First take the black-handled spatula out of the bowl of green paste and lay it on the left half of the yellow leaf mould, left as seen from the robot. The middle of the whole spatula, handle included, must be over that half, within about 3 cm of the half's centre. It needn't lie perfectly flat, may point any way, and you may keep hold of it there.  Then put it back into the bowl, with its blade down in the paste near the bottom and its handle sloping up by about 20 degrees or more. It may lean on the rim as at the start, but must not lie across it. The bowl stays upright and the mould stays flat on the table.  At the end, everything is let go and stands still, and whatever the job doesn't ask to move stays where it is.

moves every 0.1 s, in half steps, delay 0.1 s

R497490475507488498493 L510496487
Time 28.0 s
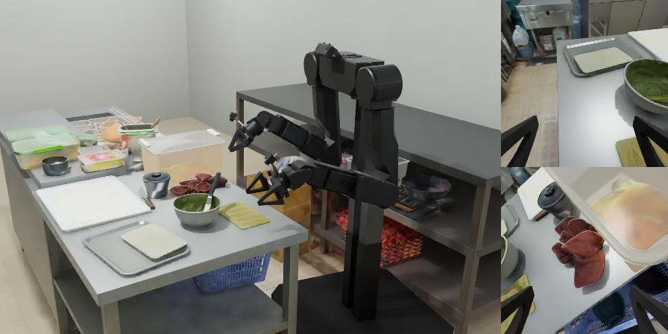C520 R478667752427562471497539592099e572680785 L503667635414536464462502592099e615678670

R495480448512474496493 L521492469
R483466422520458499489e394496534 L526486461
R479468417526448499493e368488545 L529486453
R479478417531442497489 L520494471
R483484412528444494493 L515500484
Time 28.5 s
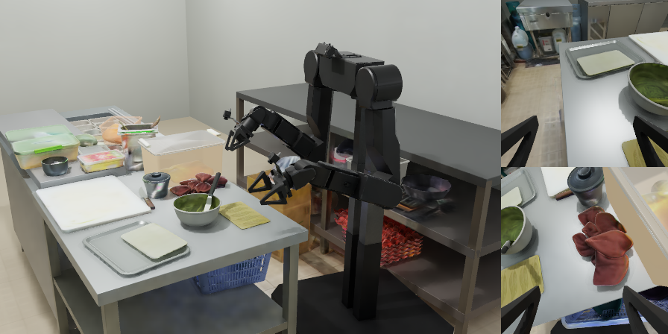C520 R477662738441571461470526592083e555677790 L505665631413535465463501593099e616677667

R482488409529446496490 L510502491
R482494415533446498494 L510502491
R477502428540442501490e295366561 L510502491
R478504420536446497493e344380499 L510502491
R481512417534448496489 L509502493
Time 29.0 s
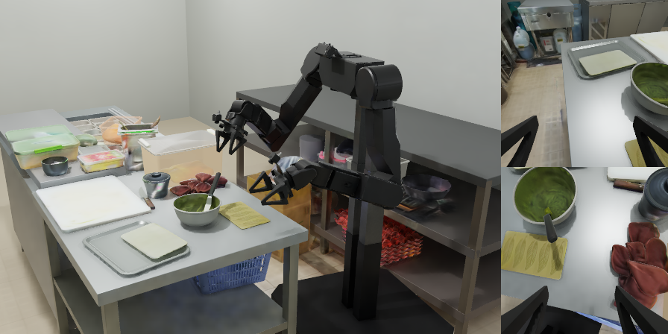C520 R474658712470584455425508566064e511655799 L506665630414535464462501593099e617677666

R479518421535450494494 L504500495
R479528423532452491500e415410437
R480528419530452495500
R479538438522472498500
R487550452512488496500e472460450
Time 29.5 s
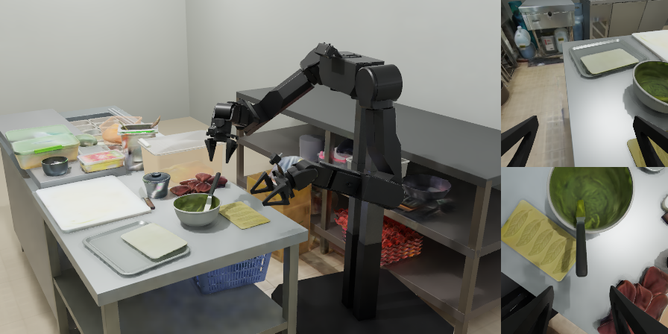C520 R470661694489594467405499530057e491637788 L506665630414536464462502592099e618677666

R496538477508496497500e483472478
R491516501508500501500
R491498501
R491498501
R493500502
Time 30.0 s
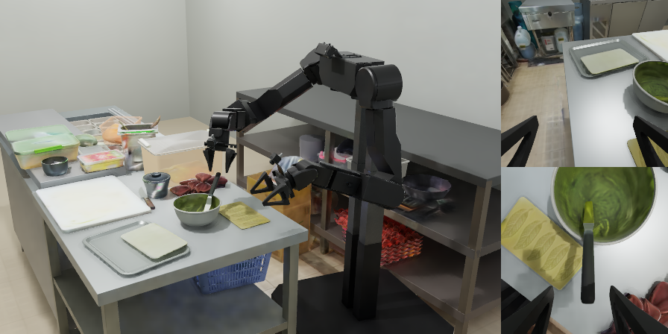C520 R472667691493595469404501527057e489633783 L506665630414536464462502592099e618677666

R493500502
R493500502
R496500500
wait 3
R496522494500500500496
R492546488
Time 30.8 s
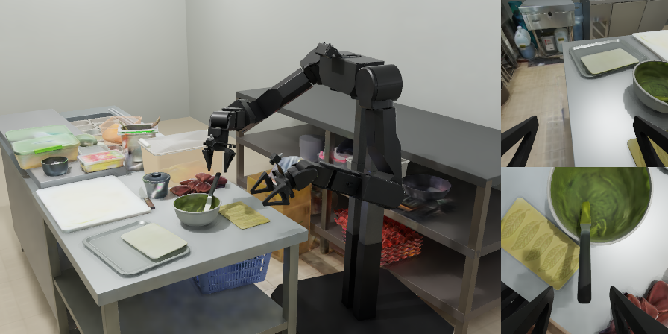C520 R470667690491595469404500528056e488633782 L506665630414536464462502592099e618677666

R494558487503500497493e495492485
R507558483e495490481
R509540488
R503520486
R507510488
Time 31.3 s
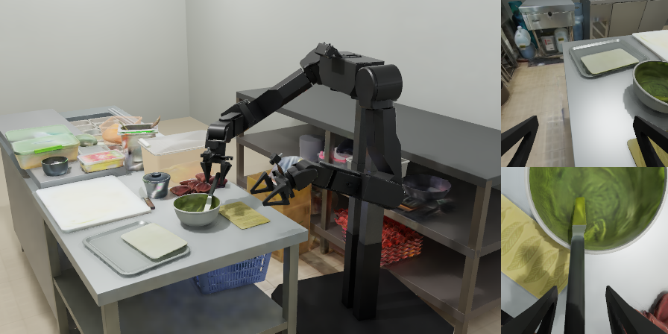C520 R468678689491595471404500528049e488632780 L506665630414536464462502592099e618677666

R509504488e497492492
R510502491e495492496
R509500495
R505502498
R506502496
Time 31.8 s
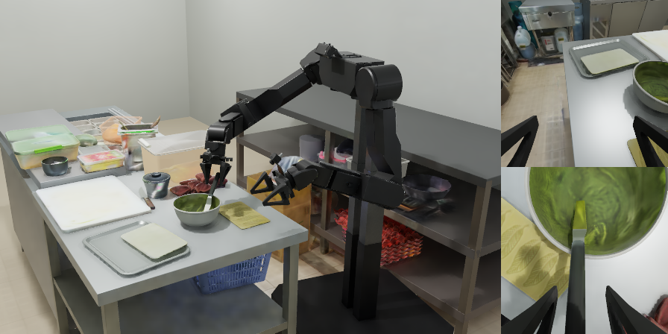C520 R468678688491595470404500528049e488631779 L506665630414536464462502592099e618677666

R505502498
R505502498
R503502497
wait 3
R503500499500500500460
R503500499500500500460
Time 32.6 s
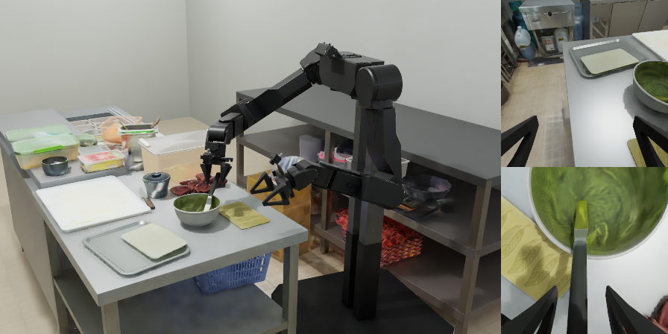C520 R468678688492595470404500528035e488631779 L506665630414536464462502592099e618677666

R503500499500500500466
R503500499500500500486
R503500499500500500486
R503500499500500500486
R501474498493500502490
R501448498488500504490
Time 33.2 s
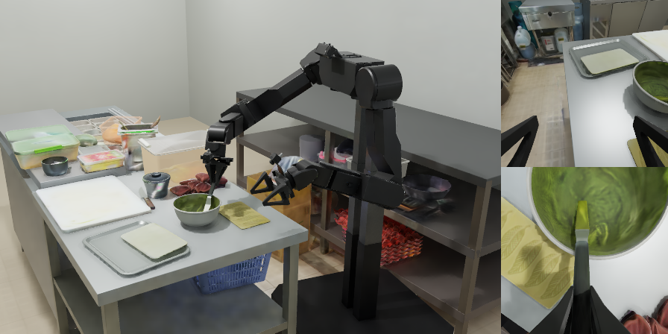C520 R468678687492595470404500528015e487631780 L506665630414536464462502592099e618677666

R507404494476498508490
R506368491465500512490
R525418473459500516490e503502531
R558484450457498515490e523542511
R596560458463496513490
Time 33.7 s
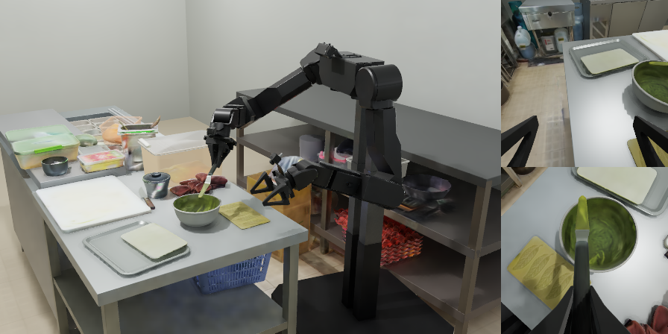C520 R471659680483583446405500530015e489632784 L506665630414536464462502592099e618677666

R619598470458494507490
R630600493476492501490
R618588512492496499490
R590576516
R576578521
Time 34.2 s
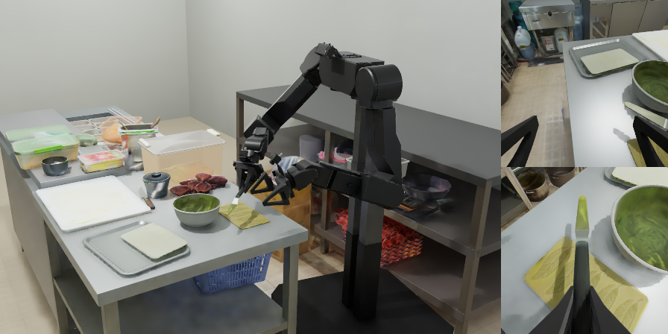C520 R495682677479568429404500529015e503651788 L506665630414536464462502592099e618677666

R544572519e544538519
R519564518e533528515
R495548513
R486534508
R490522505
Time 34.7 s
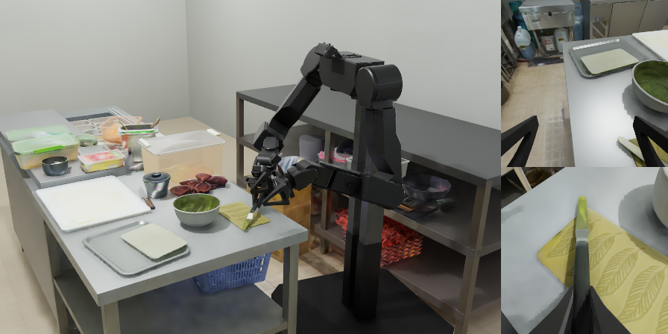C520 R504696679481567428404501527015e511659791 L506665630414536464462502592099e618677666

R496520505
R499514504
R499510504
R499510504
R499508504
R499508504
R499508504
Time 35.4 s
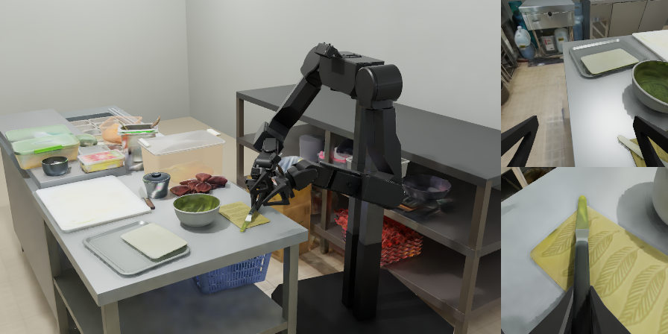C520 R504697679480567428404501527015e511659791 L506665630414536464462502592099e618677666

R499508504
R499506504
R499504504
R499504504
R499504504
R499504504
R499502502
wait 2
R497472501492500503490
R495444502483500504490
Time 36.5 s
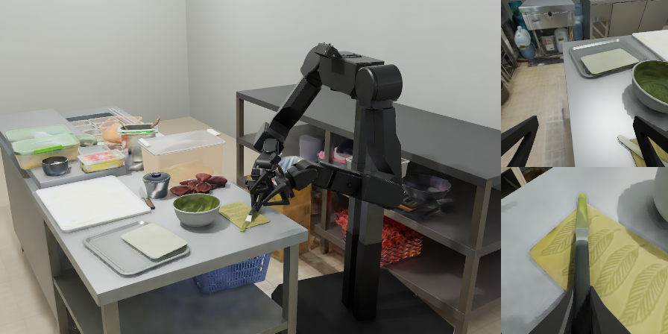C520 R504698679480567428404501528015e510658791 L506665630414536464462502592099e618677666

R475396503490500503490
R456356508500500500490
R426334501516498498490
R409332501532496495490
R403342501536498497490e405392446
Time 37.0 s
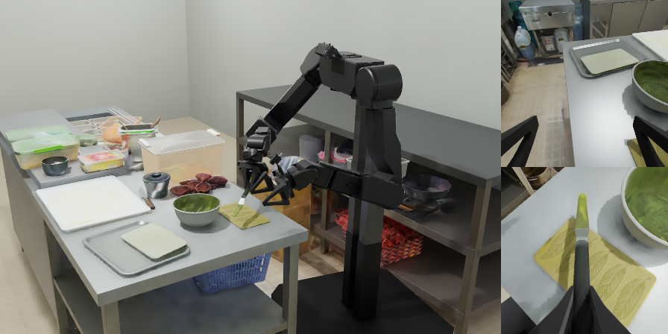C520 R495679683485577439404503528015e502650790 L506665630414536464462502592099e618677666

R406352499536498497490e413380442
R411366497538500491490
R400366502543502493490
R417458498529502496490e449368465
R424546502521502506490
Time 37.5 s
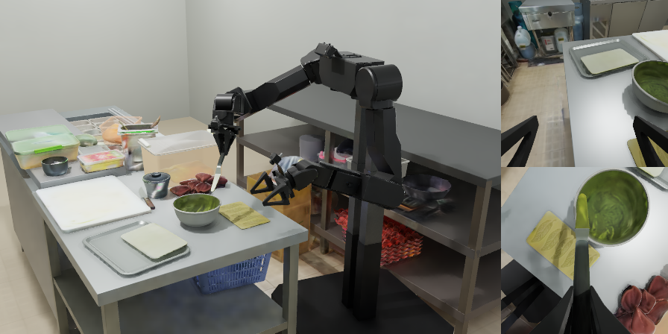C520 R474648686494595469404503528015e483621779 L506665630414536464462502592099e618677666

R473618513515502495490
R495614507507502494490
R504566495e498496493
R503540493e493478491
R498508499
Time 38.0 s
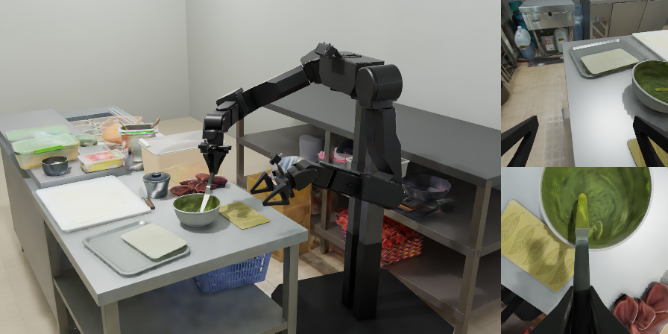C520 R469671687496598479404502528015e482618776 L506665630414536464462502592099e618677666

R490490498
R493484497
R493482495
R493482495
R493482495
R495486496
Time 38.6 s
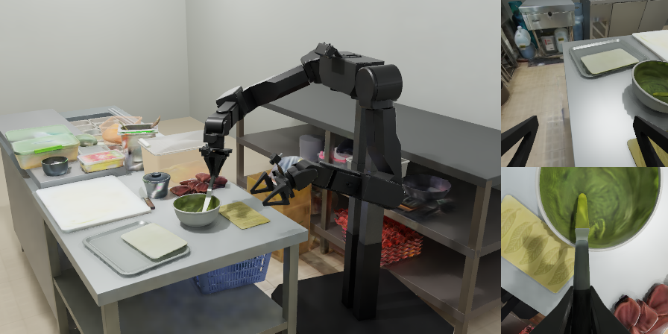C520 R468670687494597478404501528015e481616775 L506665630414536464462502592099e618677666

R501494498
R503498499
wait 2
R505514504
R512528509
R513536511
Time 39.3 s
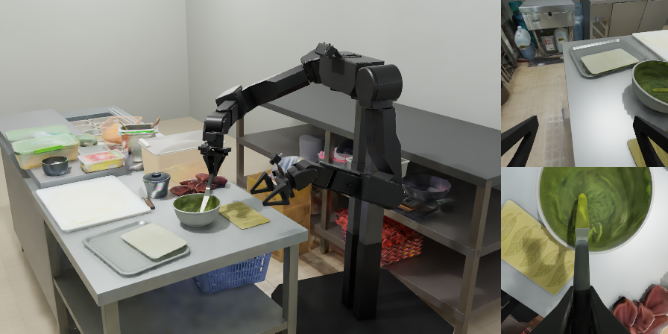C520 R467669686493597476404500529015e481616775 L506665630414536464462502592099e618677666

R514542514e500502504
R510534513e497492501
R504522512
R495504507502500501528
R496500505502500501528
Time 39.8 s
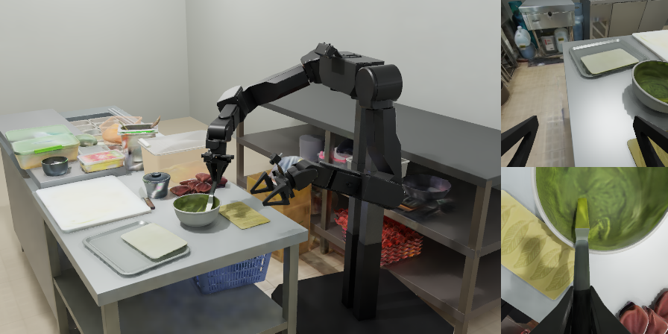C520 R470676687494597478404500528018e481616775 L506665630414536464462502592099e618677666

R498500506500500500524
R499500504500500500505
R498502506
R498502506
R498502506
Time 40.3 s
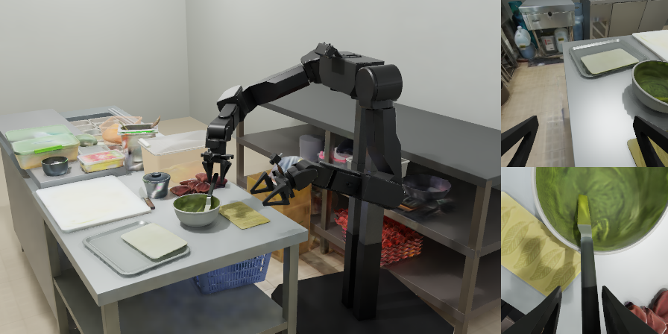C520 R469676687493597477404500528041e481616775 L506665630414536464462502592099e618677666

R498502506
hold
hold
hold
hold
R504464506501500498516
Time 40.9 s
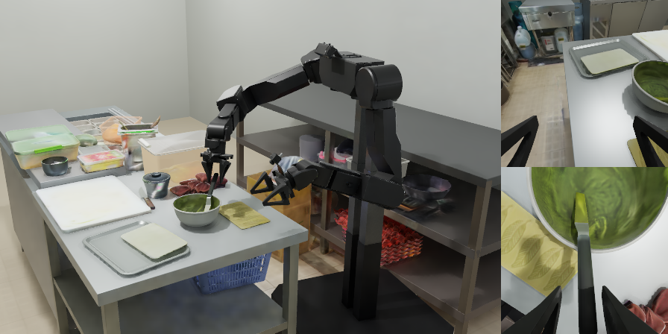C520 R469676688493597478404500528041e481614776 L506665630414536464462502592099e618677666

R506424513501500498516
R503396510497498503513
R500390504494498504505
R506436500e490452509
R506478496e495470502
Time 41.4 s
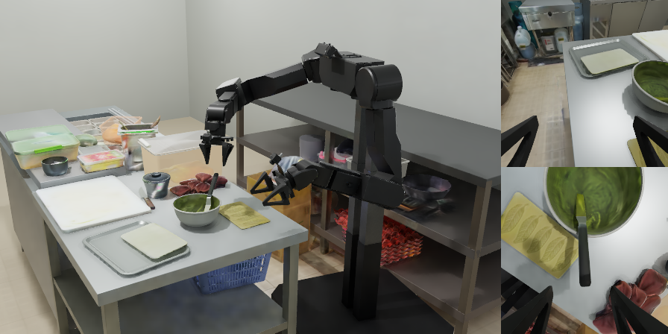C520 R470658691495597477404502529059e479608780 L506665630414536464462502592099e618677666

hold
R504504501
R504502501
R504502501
hold
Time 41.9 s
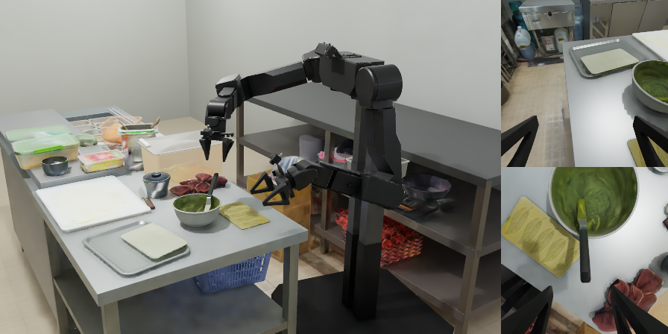C520 R469657691494597478404500528059e478604780 L506665630414536464462502592099e618677666

hold
hold
hold
hold
hold
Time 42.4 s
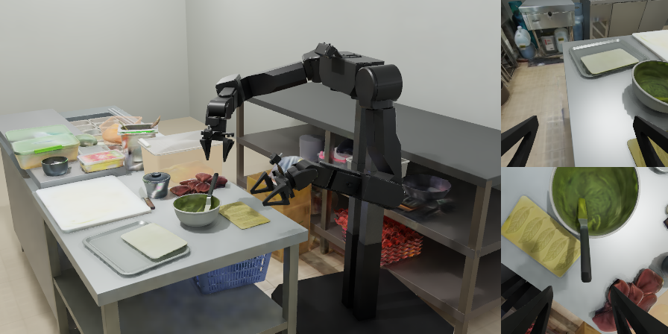C520 R470657691494597478404500528059e478604780 L506665630414536464462502592099e618677666

hold
hold
hold
hold
hold
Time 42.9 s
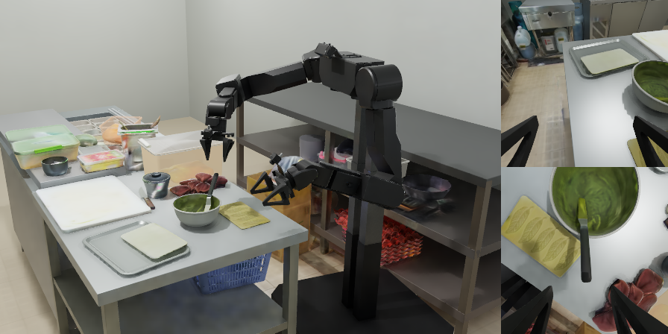C520 R470657691494597478404500528059e478604780 L506665630414536464462502592099e618677666

hold
hold
hold
hold
hold
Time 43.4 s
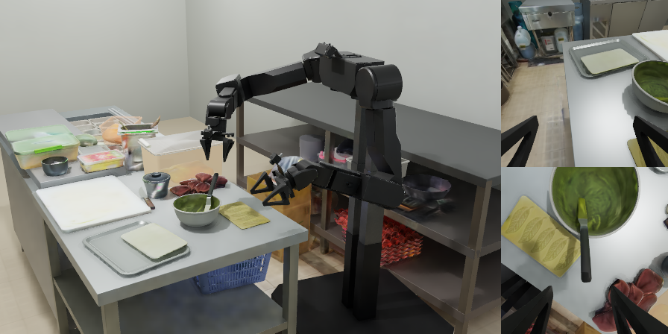C520 R470657691494597478404500528059e478604780 L506665630414536464462502592099e618677666

done
